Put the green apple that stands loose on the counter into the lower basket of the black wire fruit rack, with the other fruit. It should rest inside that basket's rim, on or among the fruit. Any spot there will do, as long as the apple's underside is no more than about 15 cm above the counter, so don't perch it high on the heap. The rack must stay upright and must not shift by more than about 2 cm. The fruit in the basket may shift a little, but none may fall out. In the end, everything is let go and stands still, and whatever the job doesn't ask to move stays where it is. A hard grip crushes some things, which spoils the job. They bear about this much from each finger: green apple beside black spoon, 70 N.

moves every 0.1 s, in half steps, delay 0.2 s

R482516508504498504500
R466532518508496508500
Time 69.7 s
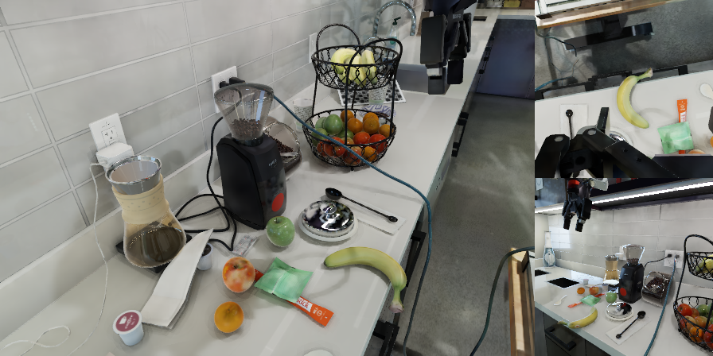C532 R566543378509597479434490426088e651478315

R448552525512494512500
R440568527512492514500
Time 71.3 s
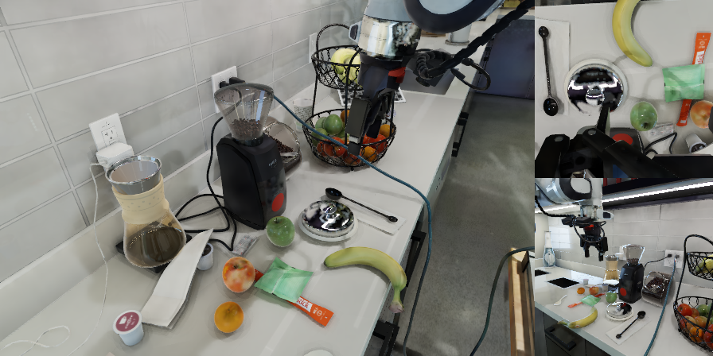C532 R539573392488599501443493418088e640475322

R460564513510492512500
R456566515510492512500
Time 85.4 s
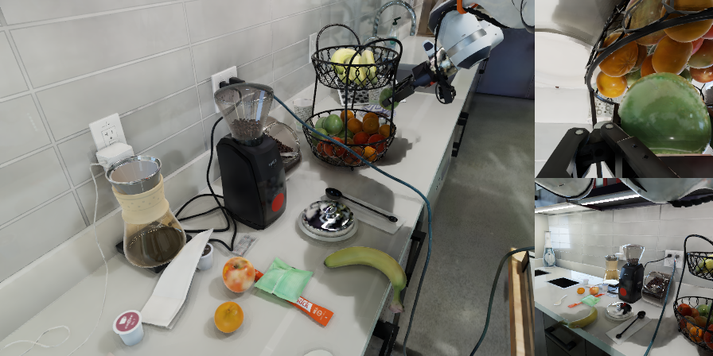C532 R591600526430565528462499407068e628514397

R435530561506508506490
R439534557506508506490
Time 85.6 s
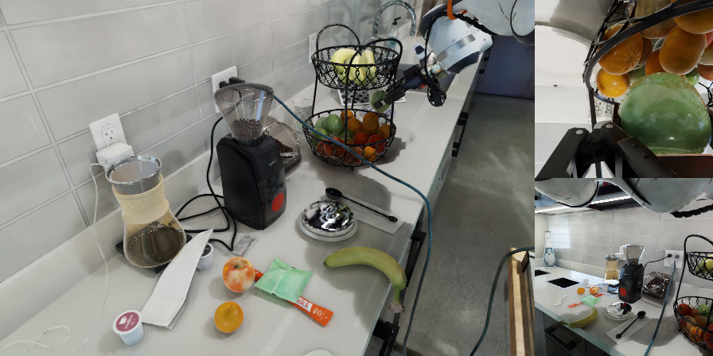C532 R586602529429565528462499408068e626518399

R453536549506508506490
R467536546506508506490
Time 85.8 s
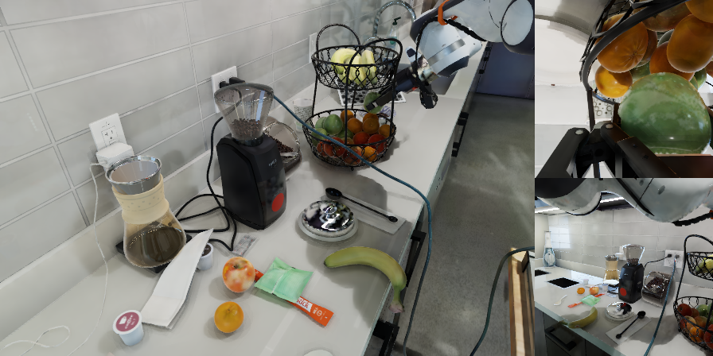C532 R581605531429564529462499408068e624522401

R481528540506508504490
R490518534504508504490
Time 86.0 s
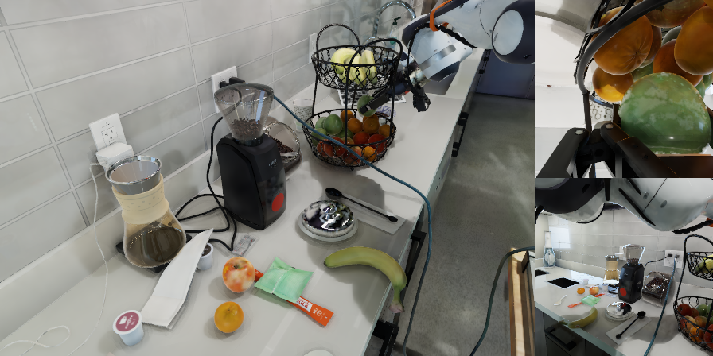C532 R577608533429564529462499408068e623526403

R496508530504508504490
R500500526504508504490
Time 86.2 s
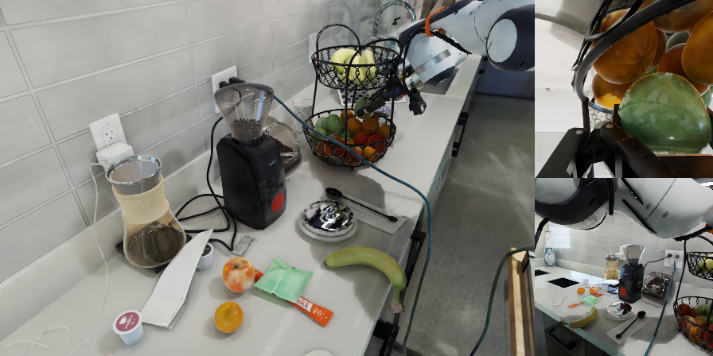C532 R575611534429564529462499408068e622529404

R502496522504508504517
R502496520504508504517
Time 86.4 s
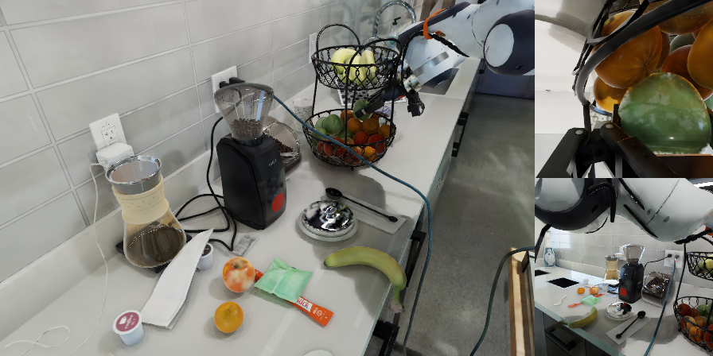C532 R574612535429564529462499408068e622530404

R502496518504508504517
R502498516504508504511
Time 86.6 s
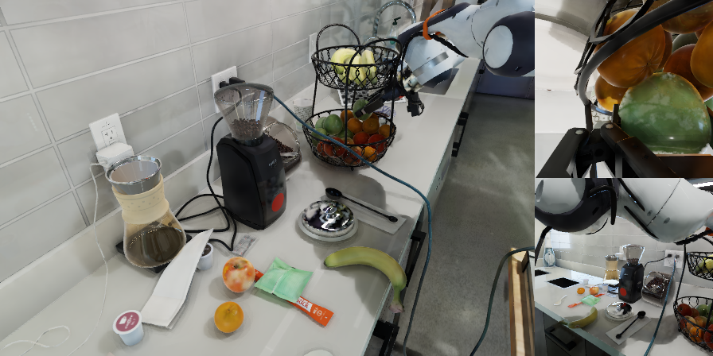C532 R574612536429564529462499408071e622531405

R512494508502506504500
R522490498
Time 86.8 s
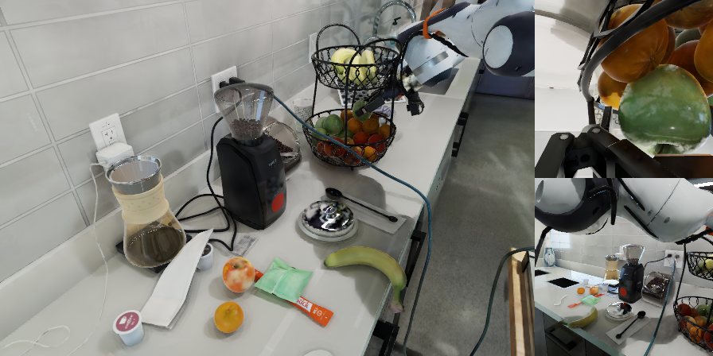C532 R574611537429563530460500408084e622531405

R542474485
R558460473
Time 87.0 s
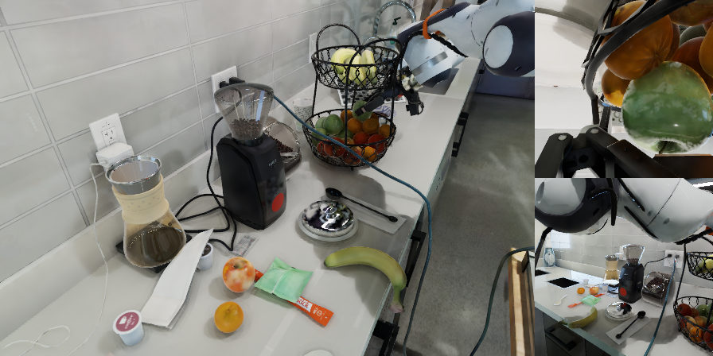C532 R575611537429563532459500409085e622531405

R577438455
R591422439
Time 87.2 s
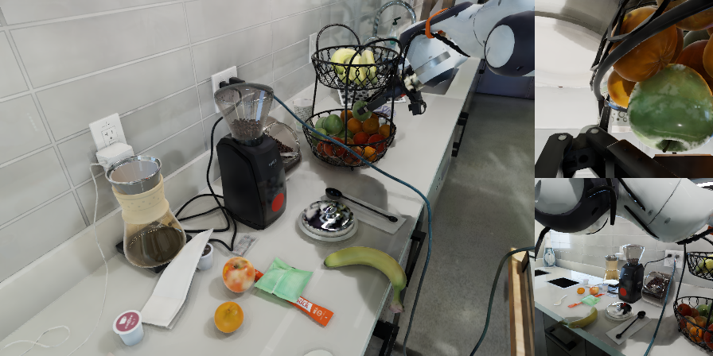C532 R578610538429562533458500409085e623530405

R595410425500494502500
R593408415500492502500
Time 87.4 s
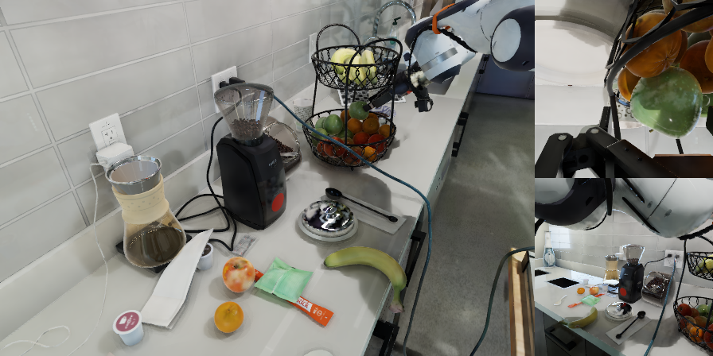C532 R583606538430562535456500410085e625527404

R579418415500492500500
R565428419498492500500
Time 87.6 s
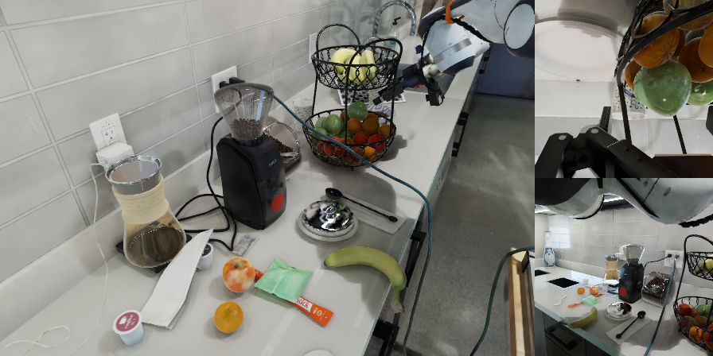C532 R591600537430562536455500411085e628522401

R537454430498490498500
R515476440498490498500
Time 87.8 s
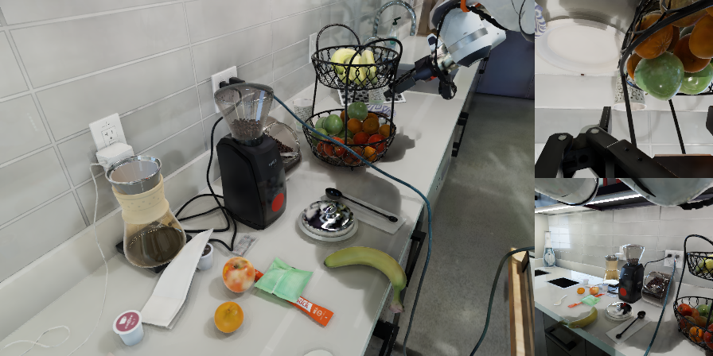C532 R597594534430561536455500411085e631516398

R503494450498490498500
R499502456498490498500
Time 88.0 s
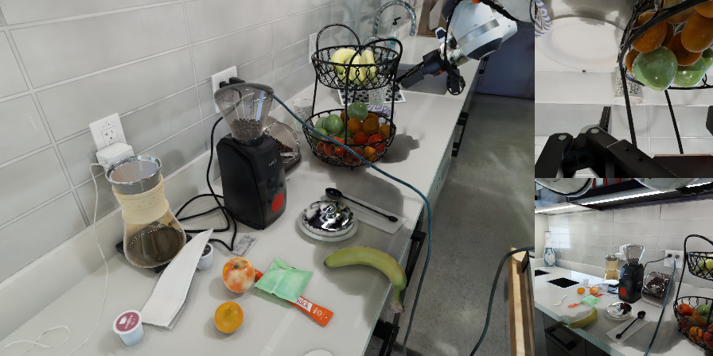C532 R601590532429561536455500411085e632512396

R500502462500490498500
R500498464500492498500
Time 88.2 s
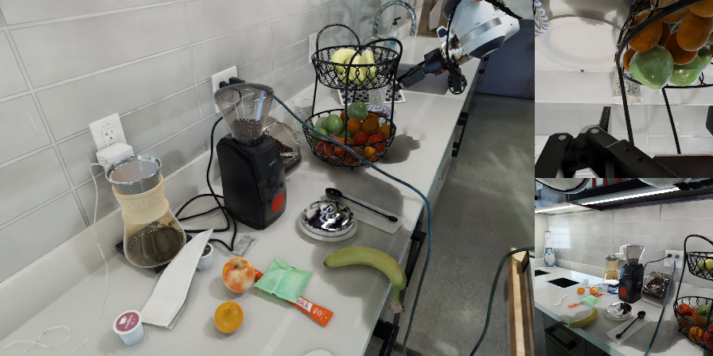C532 R601589531429561535455499411085e632511395

R502496468500494498500
R504496476
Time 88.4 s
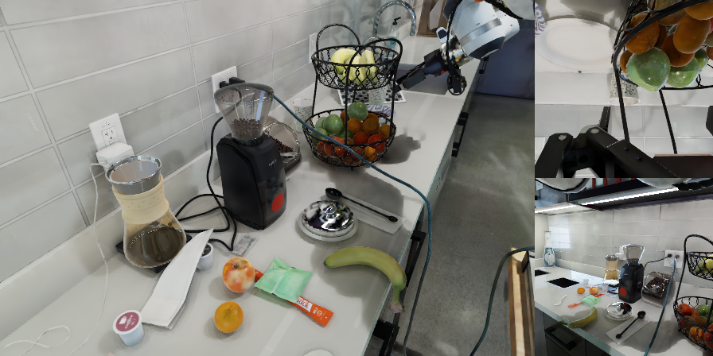C532 R600590529429561534456500410085e632511395

R502498484
R500502494
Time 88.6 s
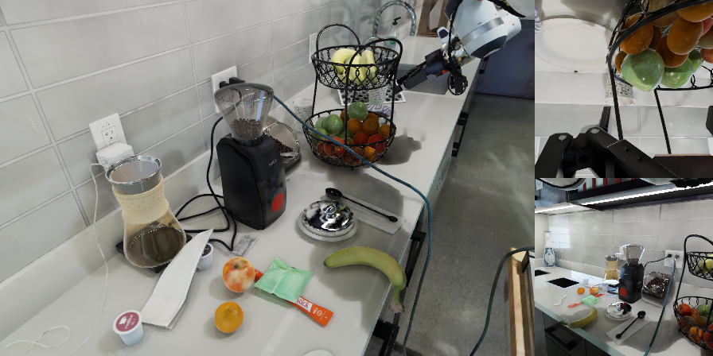C532 R600589527429561533458500409085e632509394

R498504500
R498504504
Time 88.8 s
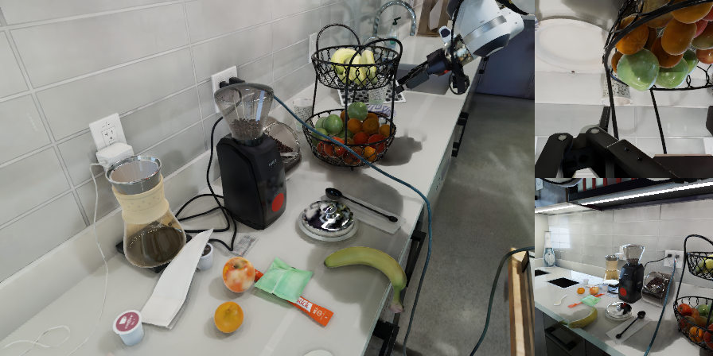C532 R601589526428562533458500409085e632508393

R498504506
R500502508
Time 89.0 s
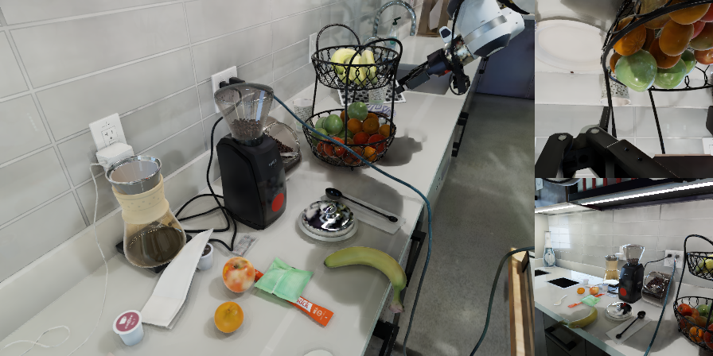C532 R601589525428562533458500409085e632507393

R500502508
R500502508
R500502508
R500502508
R500502508
R500502508
R500502508
R500502508
R500502506
R500502506
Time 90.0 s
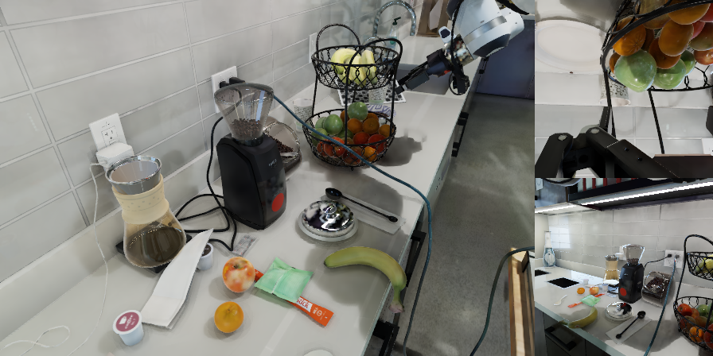C532 R601589525428562532459500409085e632507393

R500502504
hold
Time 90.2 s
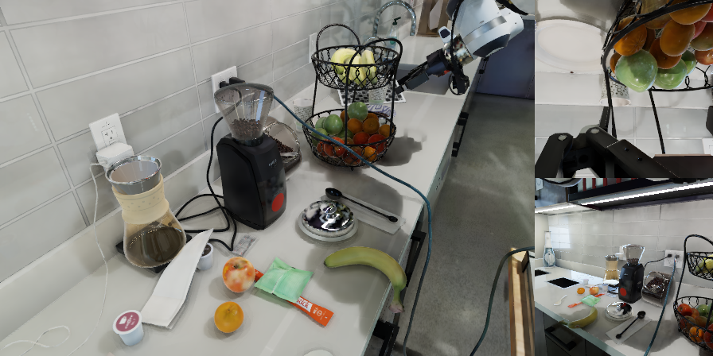C532 R601589525428562533459500409085e632508393

hold
hold
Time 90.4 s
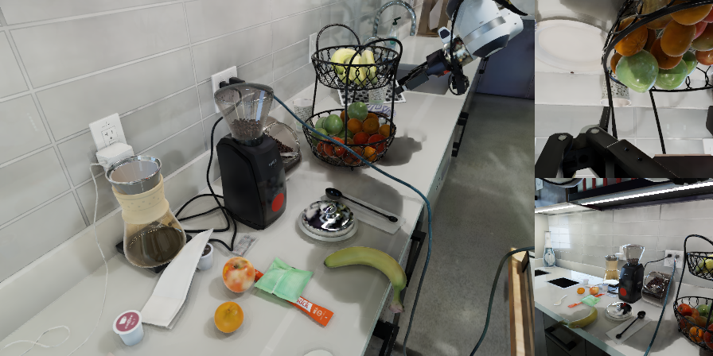C532 R601589526428562533459500409085e632508393

hold
hold
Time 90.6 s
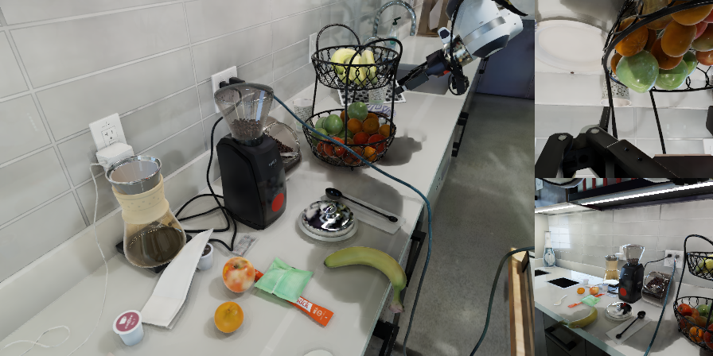C532 R601590526428562533459500409085e632508394

hold
hold
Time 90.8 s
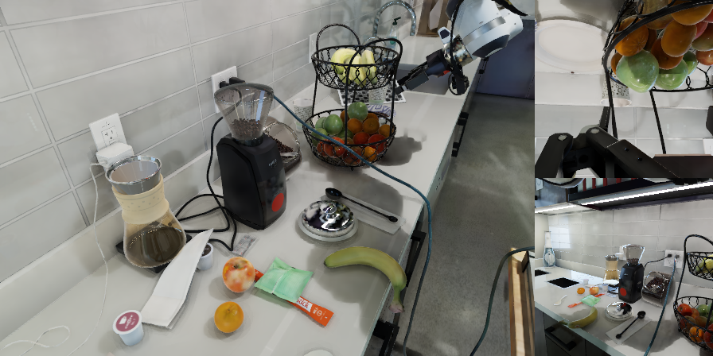C532 R601589526428562533459500409085e632508394

hold
hold
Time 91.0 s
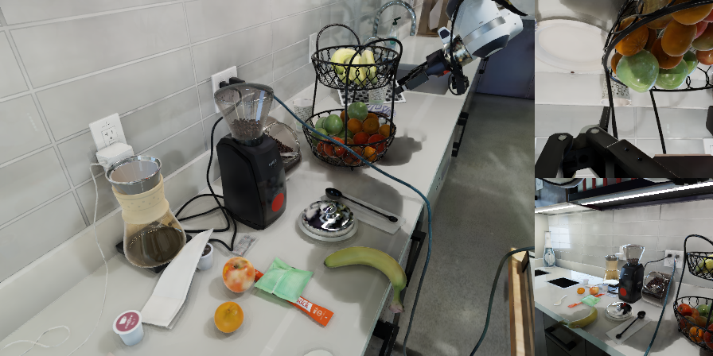C532 R601589526428562533458500409085e632508394

hold
hold
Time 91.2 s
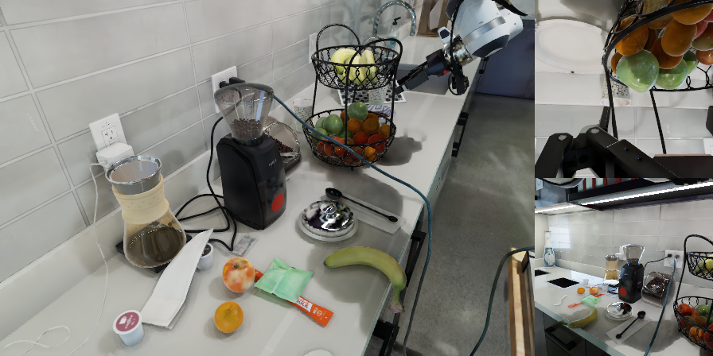C532 R601589526428562533458500409085e632508394

hold
hold
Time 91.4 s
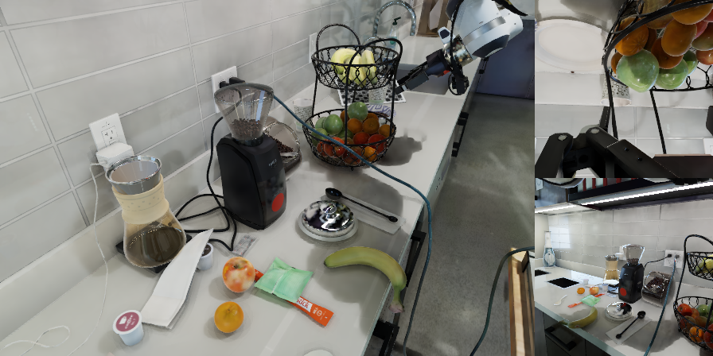C532 R601589526428562533458500409085e632508394

hold
hold
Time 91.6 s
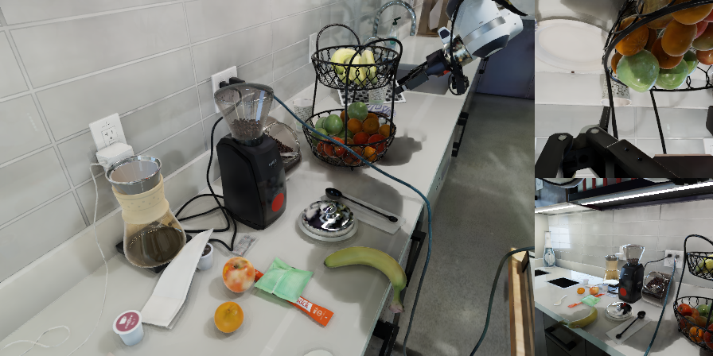C532 R601589526428562533458500409085e632508394

done
